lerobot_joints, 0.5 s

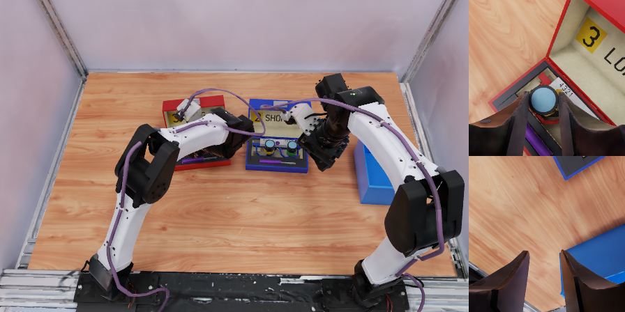R joints 17 93 83 -68 -9 -37, 295 -211 155, 15 20 -97, 82 -57 1, 35. L joints -40 129 98 -73 -68 -104, 401 166 84, 52 77 -37, 83 -56 0, 29. Camera -184 -10 942, 53 3 -85, 3 -100 -2
{"right_j1.pos": 17.0, "right_j2.pos": 93.4, "right_j3.pos": 82.9, "right_j4.pos": -68.0, "right_j5.pos": -9.5, "right_j6.pos": -37.2, "right_grip.pos": 38, "left_j1.pos": -39.8, "left_j2.pos": 129.2, "left_j3.pos": 98.4, "left_j4.pos": -72.5, "left_j5.pos": -68.1, "left_j6.pos": -104.1, "left_grip.pos": 32}

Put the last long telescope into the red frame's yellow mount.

{"right_j1.pos": 17.0, "right_j2.pos": 93.4, "right_j3.pos": 82.9, "right_j4.pos": -68.0, "right_j5.pos": -9.5, "right_j6.pos": -37.2, "right_grip.pos": 38, "left_j1.pos": -38.3, "left_j2.pos": 109.7, "left_j3.pos": 66.9, "left_j4.pos": -16.0, "left_j5.pos": -61.2, "left_j6.pos": -57.3, "left_grip.pos": 20}
